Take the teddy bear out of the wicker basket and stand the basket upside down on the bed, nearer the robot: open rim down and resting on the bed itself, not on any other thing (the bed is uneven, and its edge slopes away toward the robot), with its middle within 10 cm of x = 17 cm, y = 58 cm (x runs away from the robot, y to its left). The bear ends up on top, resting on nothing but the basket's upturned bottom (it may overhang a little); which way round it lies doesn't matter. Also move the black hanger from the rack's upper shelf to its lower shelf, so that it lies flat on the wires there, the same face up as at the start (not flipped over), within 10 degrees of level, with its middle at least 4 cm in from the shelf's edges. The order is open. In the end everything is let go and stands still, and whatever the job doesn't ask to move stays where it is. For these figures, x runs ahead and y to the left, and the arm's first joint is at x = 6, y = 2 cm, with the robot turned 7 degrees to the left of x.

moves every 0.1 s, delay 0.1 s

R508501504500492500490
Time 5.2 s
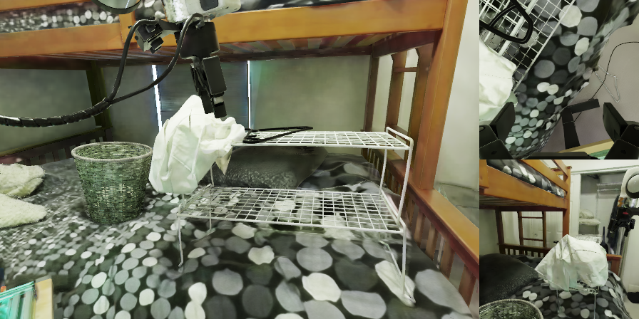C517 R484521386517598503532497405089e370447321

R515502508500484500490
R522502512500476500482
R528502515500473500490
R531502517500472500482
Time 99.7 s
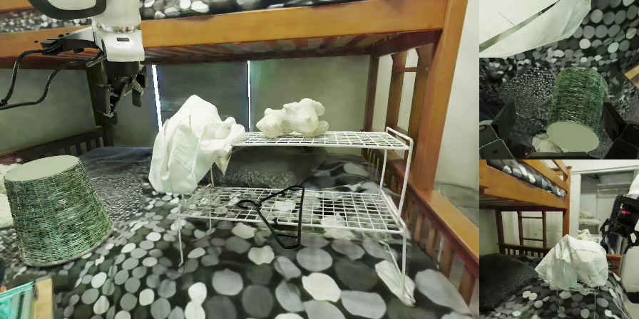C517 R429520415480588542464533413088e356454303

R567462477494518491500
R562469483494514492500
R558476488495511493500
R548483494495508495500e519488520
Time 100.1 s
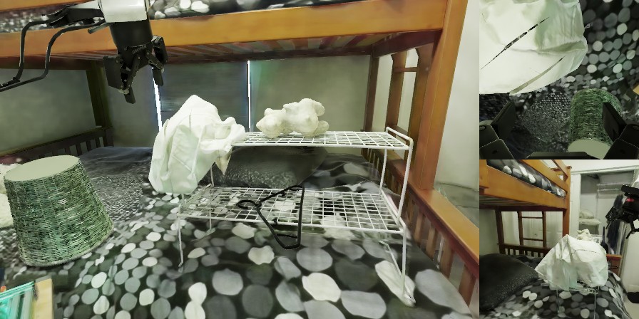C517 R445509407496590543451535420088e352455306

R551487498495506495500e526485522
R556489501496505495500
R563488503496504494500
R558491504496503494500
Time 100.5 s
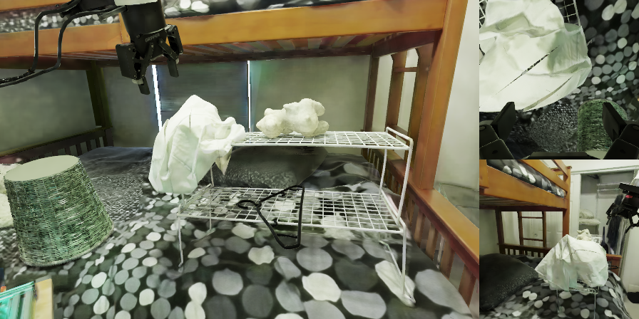C517 R455505404502591541448536423088e355453309

R560493507496502494500
R563495509497500493500
R567496510497499493500
R560497509497498494500
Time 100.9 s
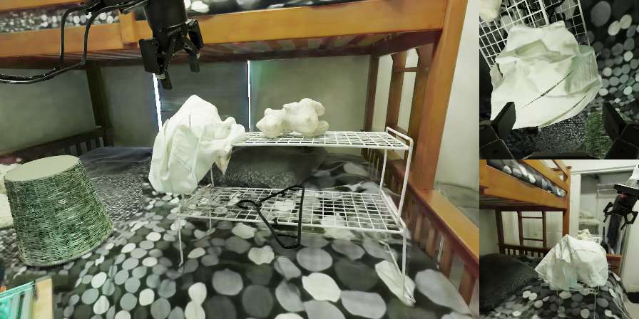C517 R467504405507592540446537424088e362450313

R561499510497496493500
R564500512497494493500
R567501513497493492500
R560502512497493493500
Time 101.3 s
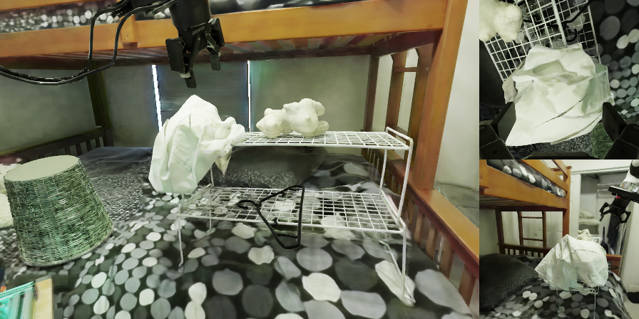C517 R479503407510591539448538423088e370448318

R562503512497493493500
R564504513497493492500
R568503513497492492500
R560503512497493493500
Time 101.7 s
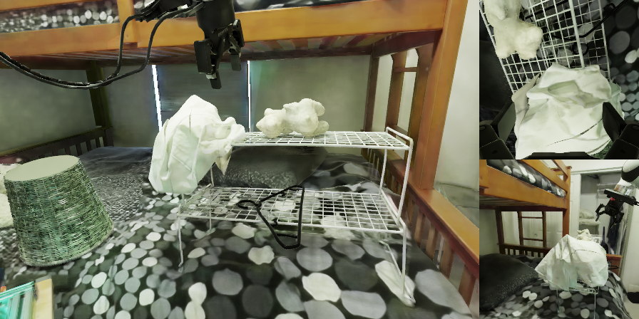C517 R491504409512591539453540421088e379446323

R562504512497493493500
R564505513497493492500
R566505514497492492500
R560505512497493492500
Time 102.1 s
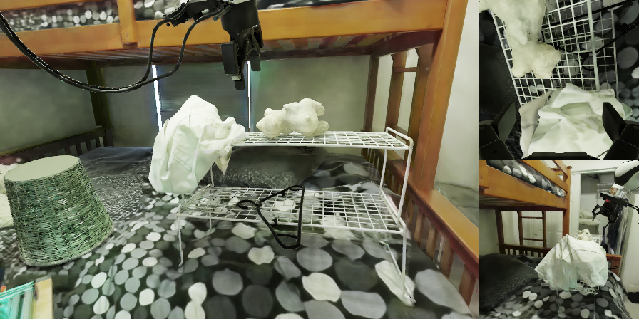C517 R503505412514591539458541419088e388446329

R554510513497494493500
R547513513498495494500
R541515513498495495500
R537514512498495495500
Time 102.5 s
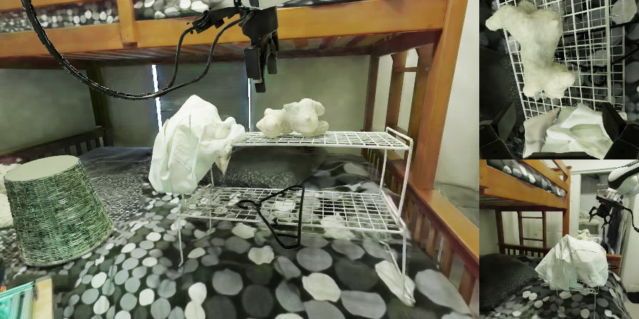C517 R513507415515591539462541417088e396448334

R533512510498496496500
R530509509499496496500
R528508508499496496500
R527507508499496496500
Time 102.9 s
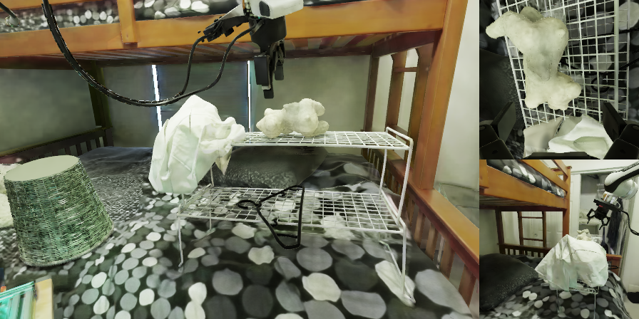C517 R517511417515591538463541417088e401449336

R527508508499497496500
R527508508500497496500
R525507507500497496500
R522506506500497496500
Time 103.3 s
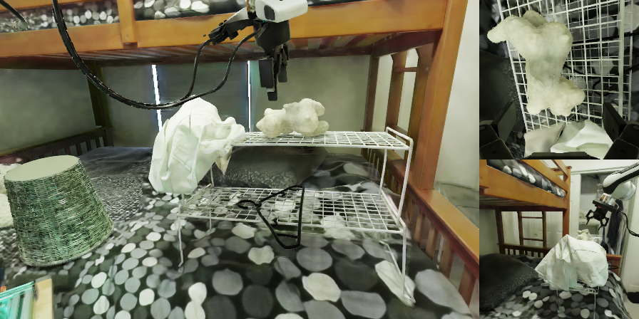C517 R520512418516591538463541416088e402449338

R520504505500497496500
R519503505500496496500
R518502504500496496500
R518502504500497497500
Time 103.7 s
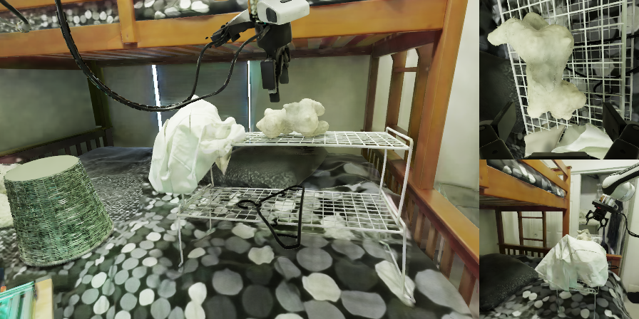C517 R521513419516591538464541416088e404450338

R516503504500498498500
R512503503
R507502503
R502500502
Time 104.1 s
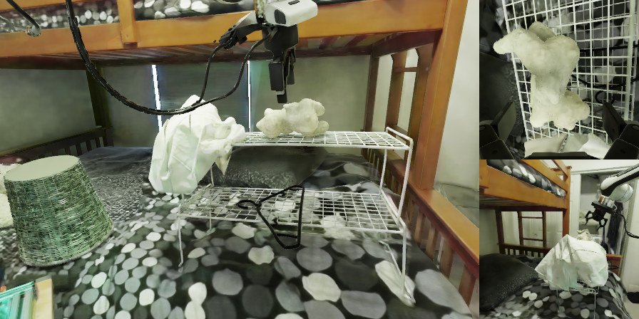C517 R525514419517591538467542415088e406451340

R498498501
R497497500
R496498499
R496499498
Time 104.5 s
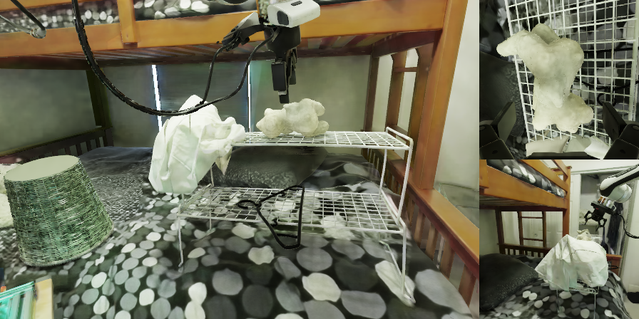C517 R526514420518591538467542415088e407451340

R496500498
R496500498
R496500498
R496500498
R496500498
R496500498
R496501498
R497501498
R497501498
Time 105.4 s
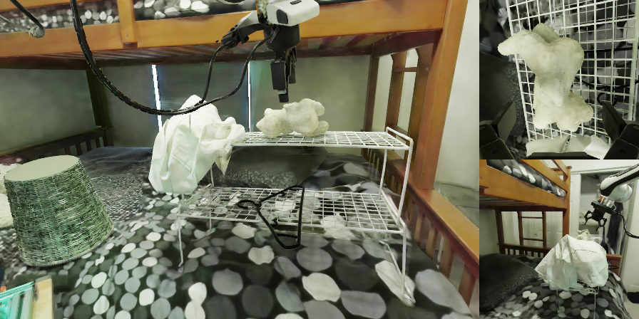C517 R525513420518591538467542415088e407451340

R498501499
hold
hold
hold
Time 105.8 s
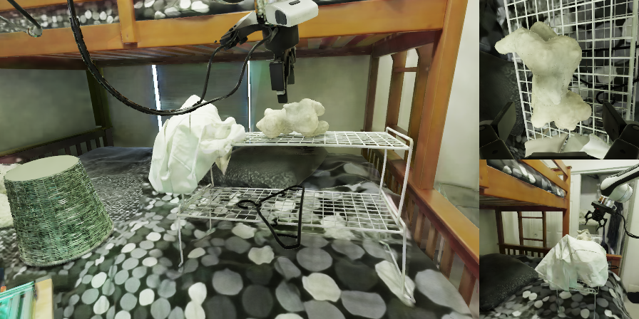C517 R525513420517591538467542415088e406451340

hold
R502512505
R504524510
R506533515
R510536518500500498500
R512533518
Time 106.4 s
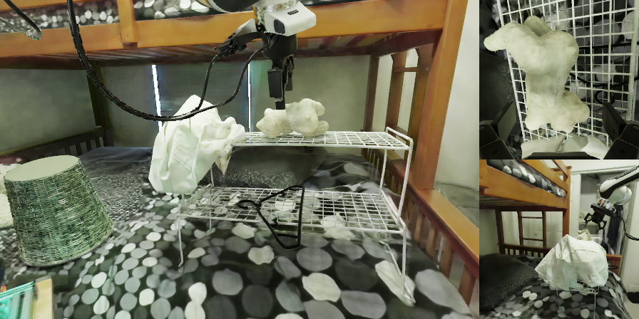C517 R524519421516591538467541415088e407451340

R512528516
R512522514
R511517513
R510514512
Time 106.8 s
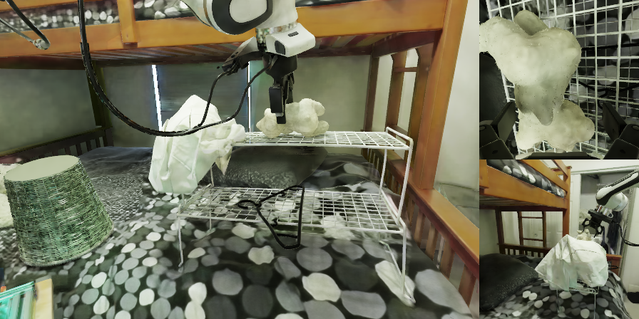C517 R525527423516591537466541415088e409452342

R510512511
R509510510
R509511510
R509513510
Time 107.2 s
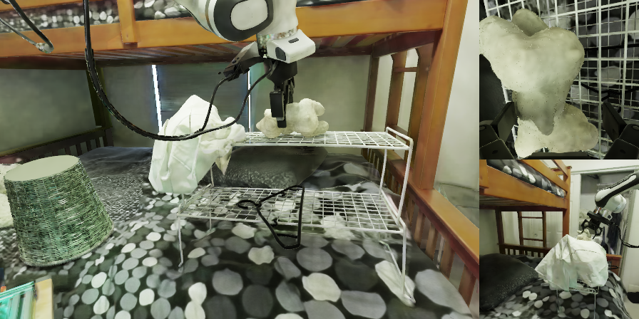C517 R525529425516591538466541415088e410453343

R509513510
R509512509
R508510507
R508508506
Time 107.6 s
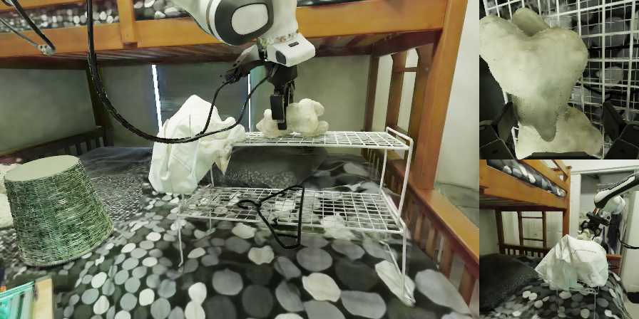C517 R526530426517591538466541415088e411453344

R508507506
R508507506
R507506505
R506504504
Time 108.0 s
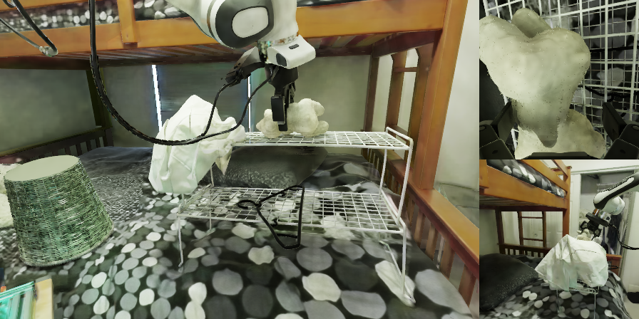C517 R526532427517591538466542416088e412454344

R504502502
R503498501
R503497500
R502496500
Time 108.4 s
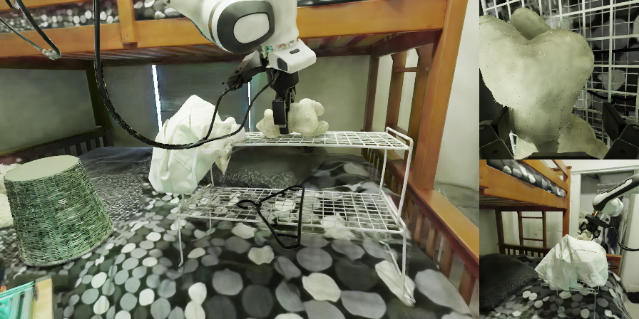C517 R527533427518591538467542415088e413454345

R501497500
R500498501
hold
hold
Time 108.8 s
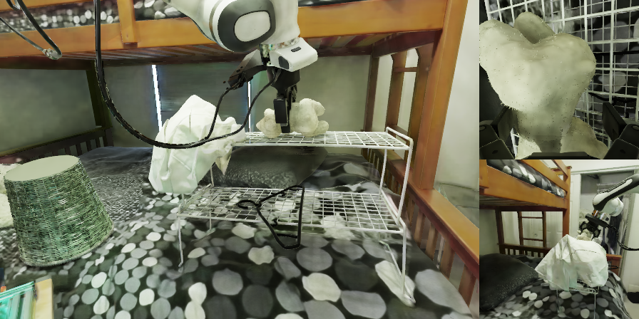C517 R528532427519591538468542415088e413454345

hold
hold
hold
R499500499499500501460
R499500499499500501460
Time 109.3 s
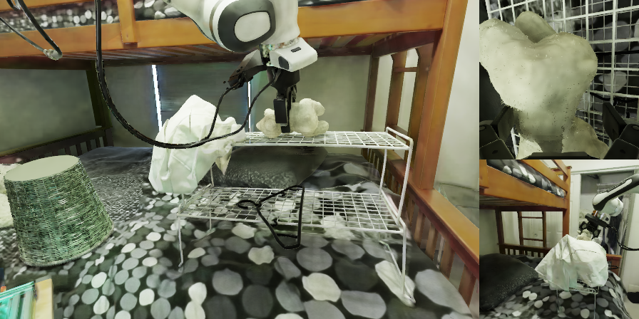C517 R528532428518591538468542415087e413454345

R499500499499500501460
R499501499499500501460
R499503498499500501460
R499505497499501501460
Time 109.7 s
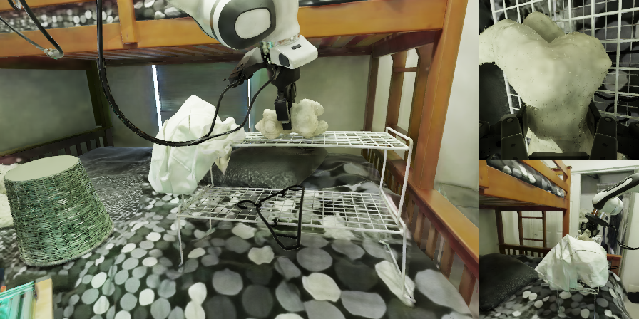C517 R528531428518591538468542415054e413454345

R499506497499501501460
R499506497499501501460
R499506497499501501460
R499506497499501501460
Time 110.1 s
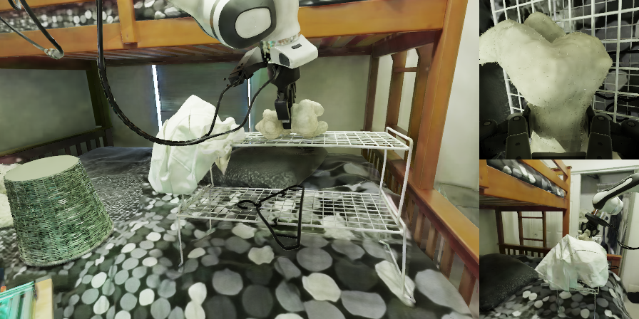C517 R528531428518591538468542415049e413454345

R499506497
R499506497
R499506497
R499506497
R497493495
R495480492
R493468490
R492457489
R493459492
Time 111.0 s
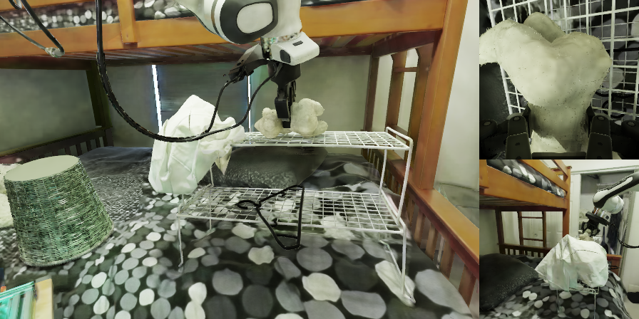C517 R527529426516592537467540414049e413454345

R495465495
R496475498501501497490
R498482499
R498485500
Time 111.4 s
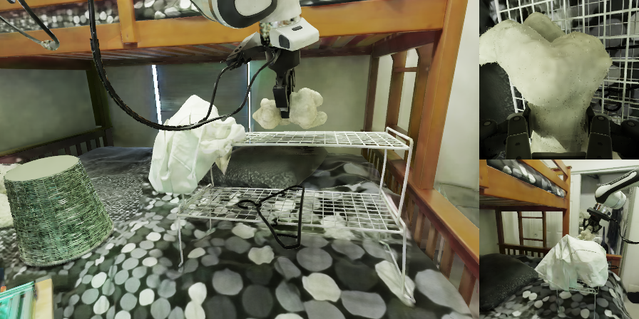C517 R526524425515592537468540414049e411453343

R498485500
R498486500
R498488501
R498493501
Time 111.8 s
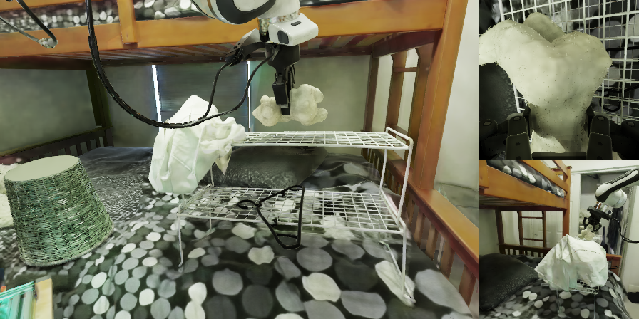C517 R526521425517591537468541415049e410453343

R499498500
R500503499
R500504499
R501504499
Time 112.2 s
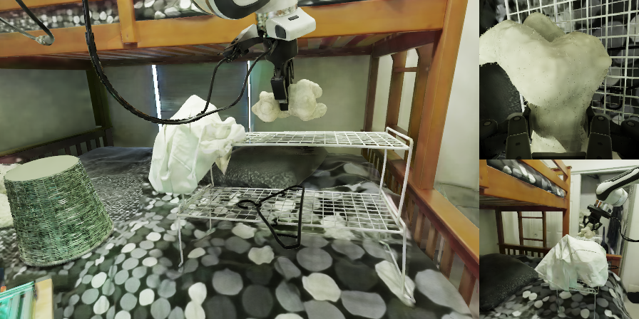C517 R525519425518591538468541415049e409452342

R501502500
hold
hold
hold
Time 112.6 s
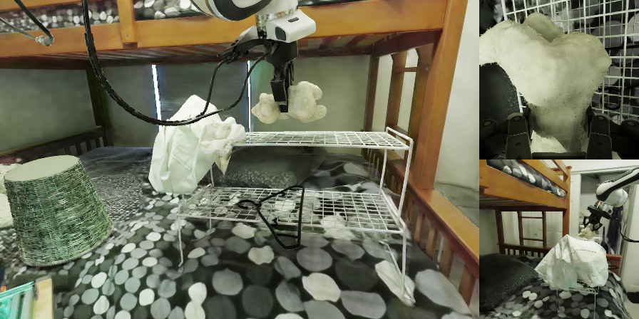C517 R525520425517591537467541415049e409452342

hold
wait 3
R488499491501495501490
R476498482501490502490
R464496474502485503490
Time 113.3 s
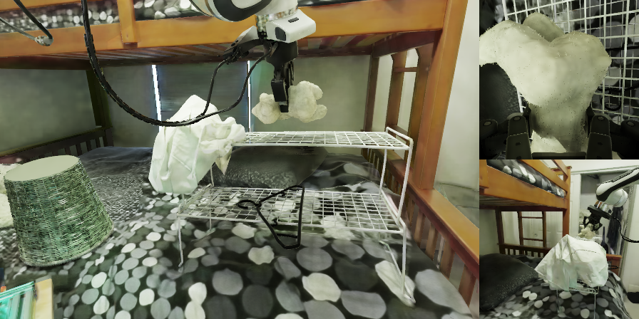C517 R525520424518591537469541414048e408452342

R464495476503486503490
R459493474503484504490
R455493473503483504490
R451493471504481504490
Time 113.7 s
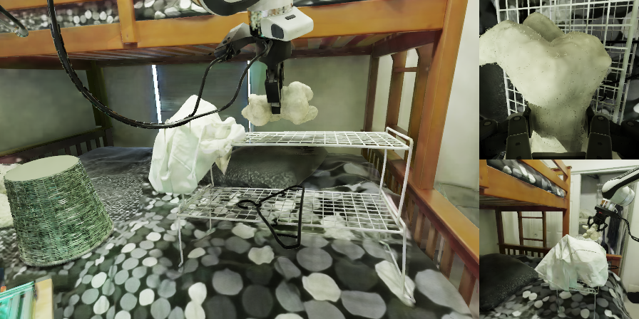C517 R517520417512591540478541412048e403449338

R459493476504484504490
R458493476504484504490
R456493477504482504490
R452493476504480504490
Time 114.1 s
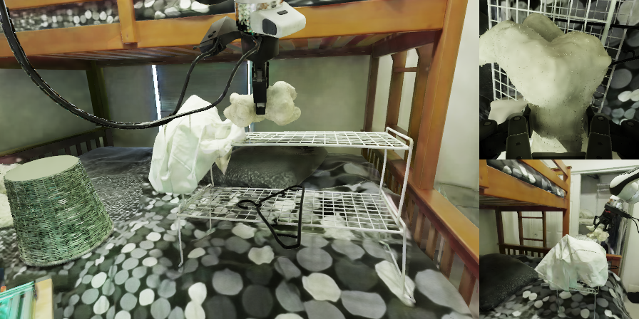C517 R507519410503591542490542410048e396447333

R460493481504484503490
R458492482504484502490
R454492483504483502490
R449492483504481502490
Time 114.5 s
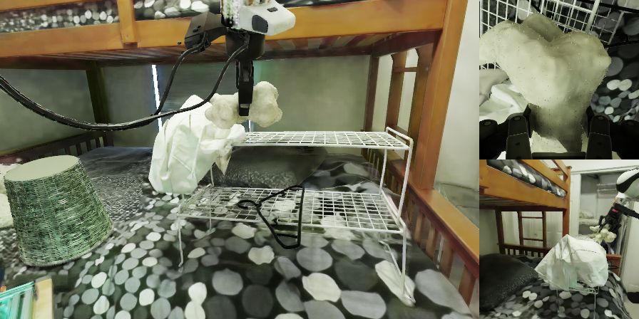C517 R496518404495591542503542409048e389446329

R458492486504484502490
R456492488504484502490
R453492489503482501490
R448492489503480501490
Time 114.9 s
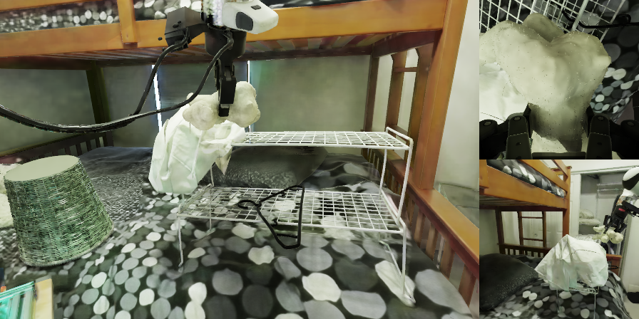C517 R485517400488591541515542411048e382446325

R456493491503484501490
R455493492502484500490
R453493492501482499490
R448493492501480499490
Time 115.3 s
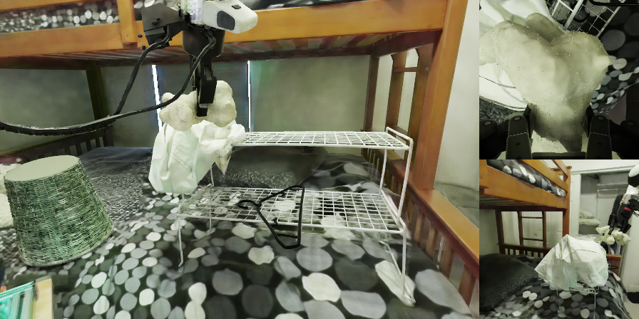C517 R473517397482590539528543414048e376447321

R455493494501483499490
R454493495501483498490
R452494496500483498490
R447494497500481498490
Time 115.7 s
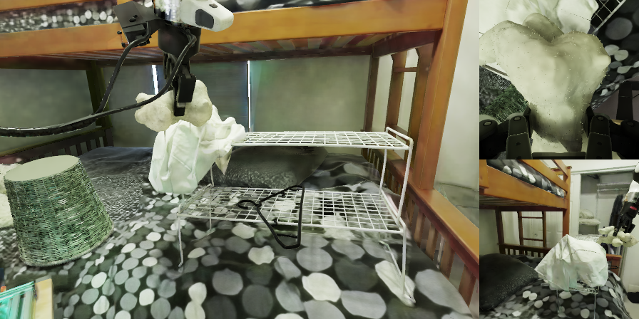C517 R460516396478591535541541419048e369448316

R455494497500484498490
R454494497500483498490
R452494497500482498490
R449494497500481498490
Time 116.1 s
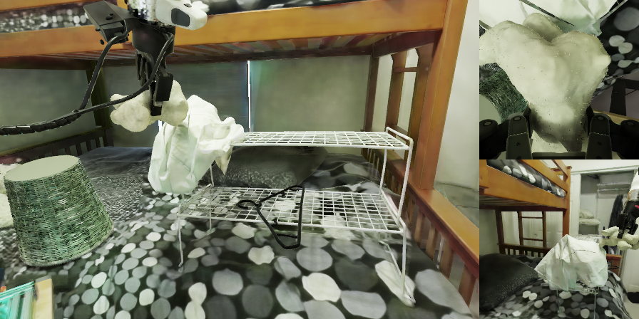C517 R448515396476592530553539425048e362450312

R457494498500484499490
R456495499500483499490
R454495499500481499490
R450496501500479498490
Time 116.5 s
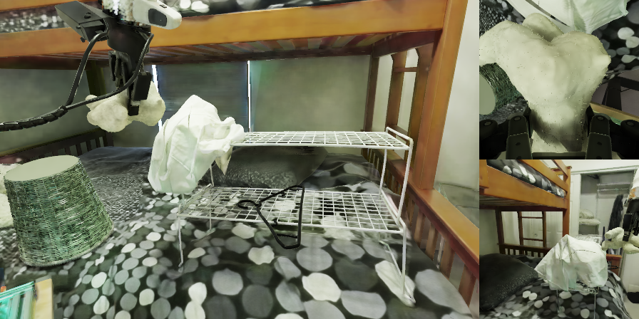C517 R435515397474593525564536432048e357453307

R462496500501483499490
R461496502501482499490
R459497503501480500490
R458498505501479500490
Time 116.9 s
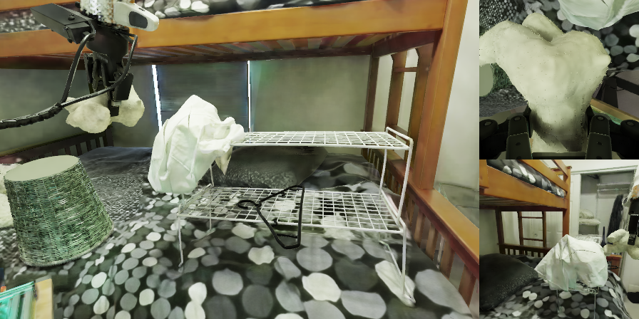C517 R424516398473594520575534443048e354455303

R454499509501477501490
R452500512501476501490
R458499512501478502490
R457500515501477503490
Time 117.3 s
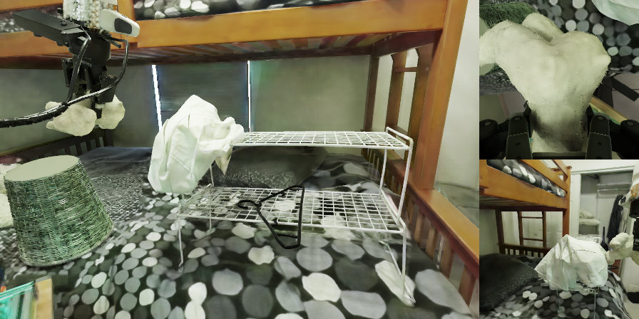C517 R412518401472595513585531458048e355456300

R456500518502475504490
R462500517502478505490
R462502522501477505490
R461503526501475506490
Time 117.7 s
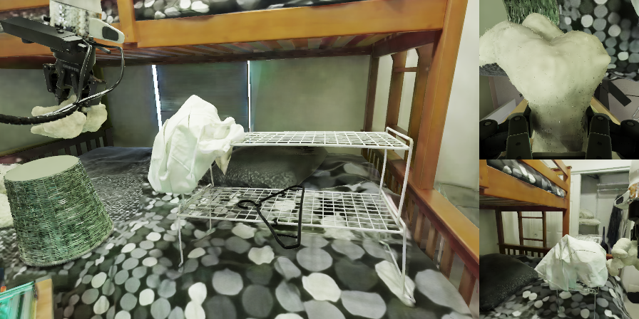C517 R401520404471596507592529475048e357456298

R468501525501478506490
R468501531501477506490
R468501536502475506490
R473499533502479506490
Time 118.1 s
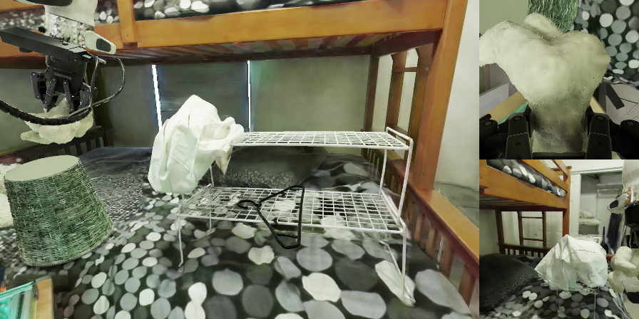C517 R392524409470595499595530494048e361453301

R471501536502477507490
R469502539502475507490
R474500535502479507490
R471502538501478507490
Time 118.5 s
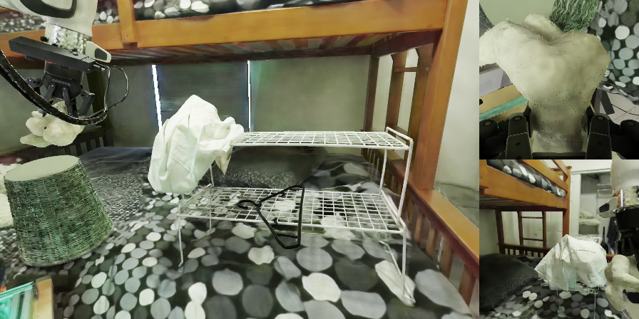C517 R384527415469595493594532513048e366450307

R469503540501476507490
R473501535501479507490
R471503538501477507490
R470504540501475507490
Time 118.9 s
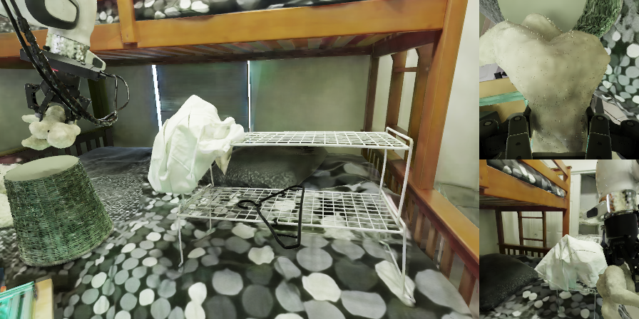C517 R376530422468594487589534531048e371448316

R476502535501479506490
R474504537500478505490
R473506539500476505490
R477504535501479505490
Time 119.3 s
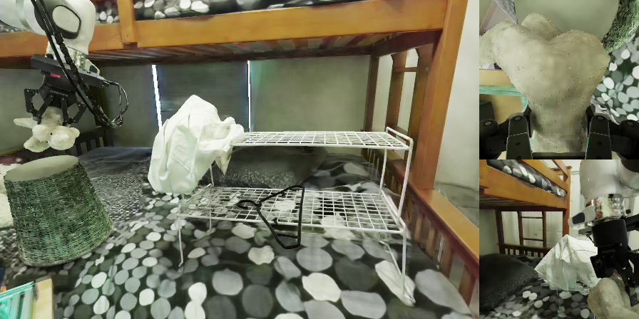C517 R369533429469593481580537547048e376447326

R473506537501480505490
R470508537500480505490
R467509538500480505490
R473506532500485504490
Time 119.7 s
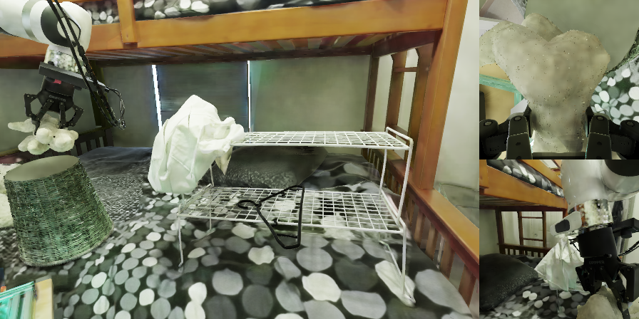C517 R362536437471593476570538561048e379447336

R475506529500489504490
R478505526500493504490
R479504523501495504490
R480503521501496503490
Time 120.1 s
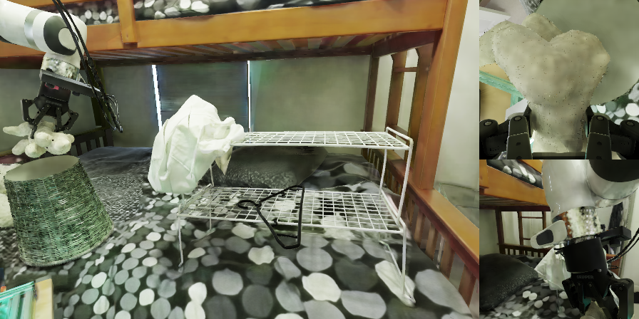C517 R354540442472592473564539567048e381448344

R482502519500497502490
R484501517500498502490
R485500516
R487500515
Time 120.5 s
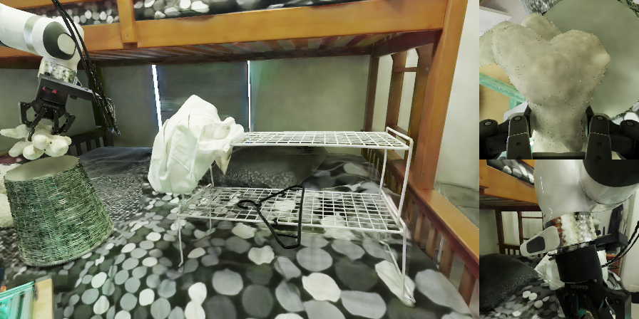C517 R350542445472592472561539569048e382449348

R487500515
R487500515
R488499514
R491498513
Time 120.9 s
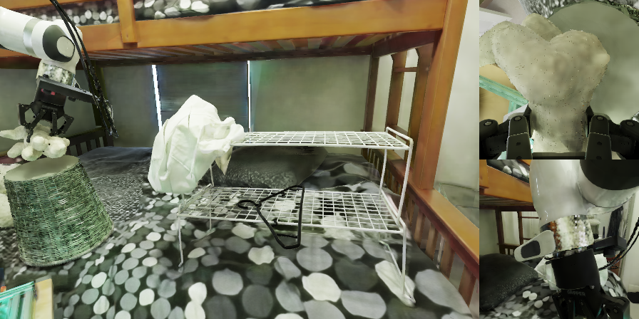C517 R348543446472592473561539569048e382449350

R493497511
R495496511
R495496510
R496496509
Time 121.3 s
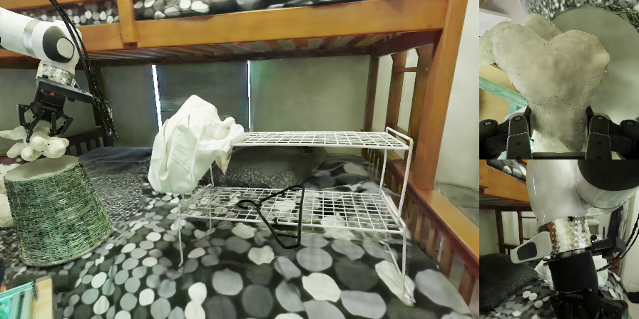C517 R347543447471592473561539569047e382450351

R497498505
R499499502
hold
R502499497
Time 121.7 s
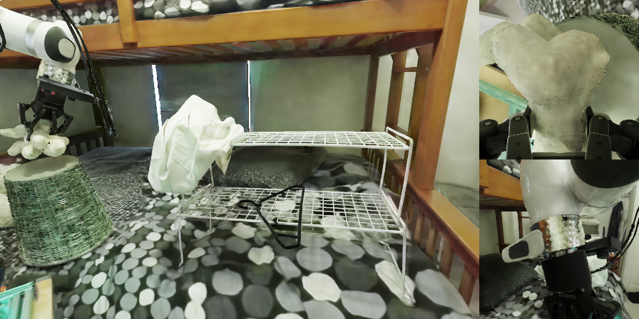C517 R346543450470592473561540569047e383451353

R502498496
R501498496
R500498497
R500499498
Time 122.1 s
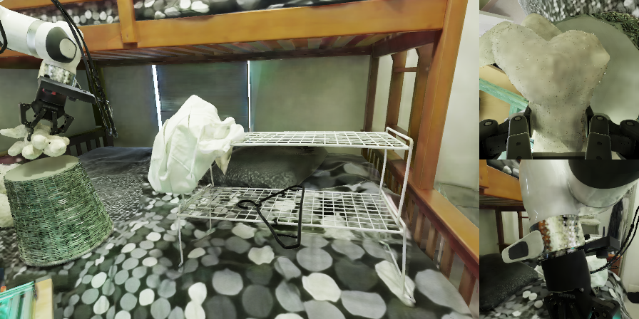C517 R346543450470591472561541568047e383451353

R500499498
R501499498
hold
R502505499500499500490
R502510499
R502513499
R502516499
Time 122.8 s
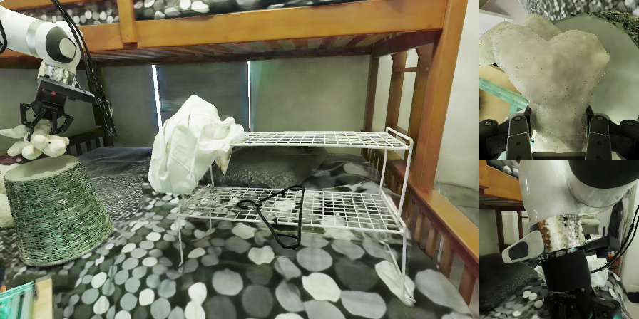C517 R346543449471591472561540568047e383451353

R501518500
R501518501
R501519503
R500519504503499500490
